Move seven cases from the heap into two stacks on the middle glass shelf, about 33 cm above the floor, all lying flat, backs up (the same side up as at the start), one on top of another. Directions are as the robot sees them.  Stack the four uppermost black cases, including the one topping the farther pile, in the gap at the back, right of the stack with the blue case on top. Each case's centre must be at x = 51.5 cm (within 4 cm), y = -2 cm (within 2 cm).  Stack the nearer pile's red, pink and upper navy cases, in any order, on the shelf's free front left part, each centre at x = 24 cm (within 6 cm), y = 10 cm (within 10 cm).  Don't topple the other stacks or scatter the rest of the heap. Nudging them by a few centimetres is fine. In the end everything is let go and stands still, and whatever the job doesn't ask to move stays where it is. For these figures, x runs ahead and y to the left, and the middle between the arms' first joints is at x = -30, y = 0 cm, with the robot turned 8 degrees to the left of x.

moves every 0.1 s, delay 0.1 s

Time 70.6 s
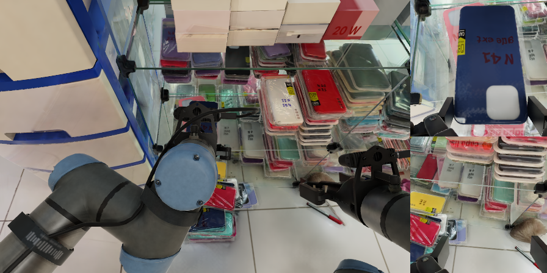C560 R568632297493581558599499512087 L499634321503582557600500495080

L497508530500480500490
L498508528501482500490
L498510519500489500490
L499513512500494500490
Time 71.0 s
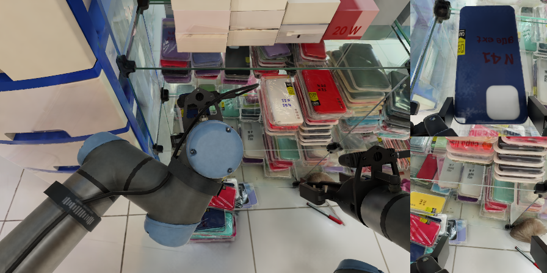C560 R568632297493581558599499512087 L498636331490582556598500518080

L499509504500499500514
L499505502500499500508
L499501500500500500508
hold
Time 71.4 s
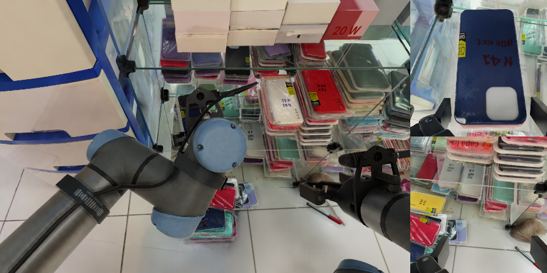C560 R568632297493581558599499512087 L498639333488582556598500521086

hold
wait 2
L501494495
L502489491
L504485483500505500500
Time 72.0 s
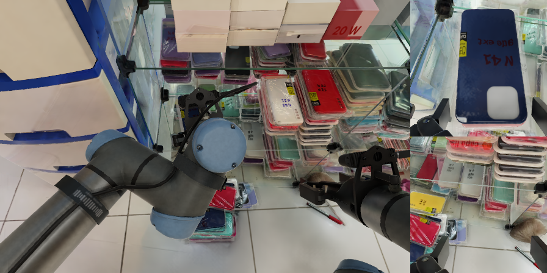C560 R568632297493581558599499512087 L498638332488582556598500521087

L504485479500510500500
L504488472500518500500
L503491469500523500500
L498495467499521500500
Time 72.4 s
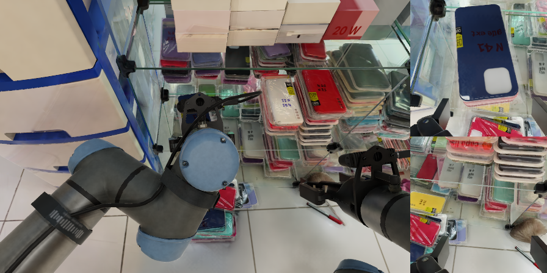C560 R568632297493581558599499512087 L499633324497582557600500506087

L493497467497515500500
L480499469496509500500
L469500471495507500500
L457498476499506500500
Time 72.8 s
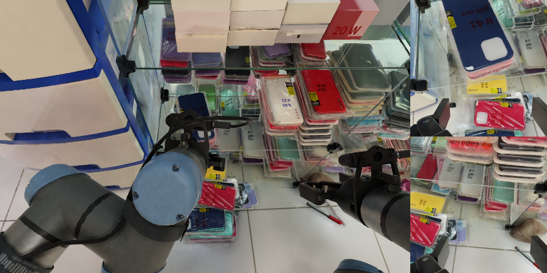C560 R568632297493581558599499512087 L494632312507584553599500487087

L453495479503506500500
L462494486505505500500
L475495491504503499500
L490498497
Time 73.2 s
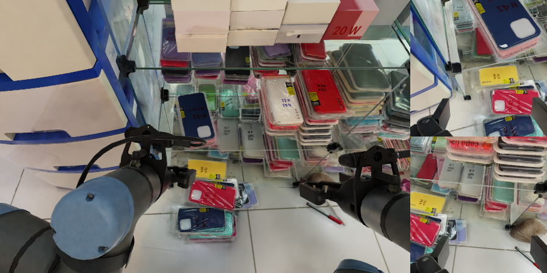C560 R568632297493581558599499512087 L479631305511583555598500480087

L496499499
hold
hold
hold
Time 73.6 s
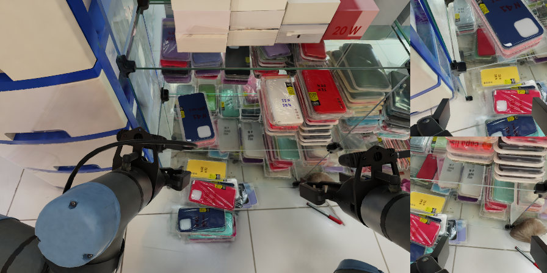C560 R568632297493581558599499512087 L477630305512582556598500479087

hold
hold
hold
hold
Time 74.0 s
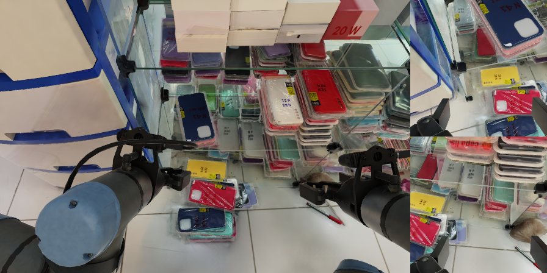C560 R568632297493581558599499512087 L477630305512582556598500479087

hold
hold
hold
hold
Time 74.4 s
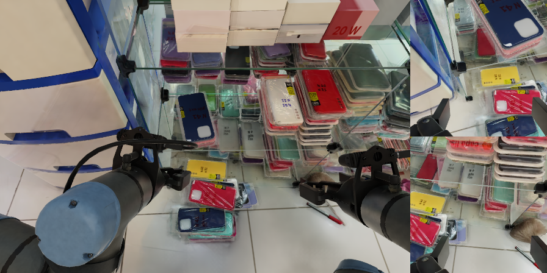C560 R568632297493581558599499512087 L477630305512582556598500479087

hold
hold
hold
hold
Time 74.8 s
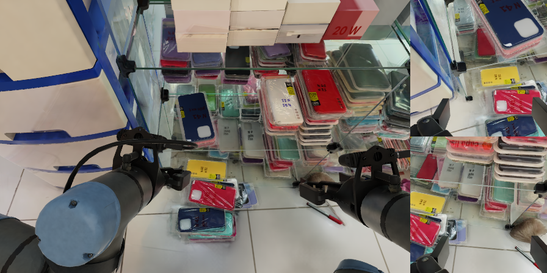C560 R568632297493581558599499512087 L477630305512582556598500479087

done
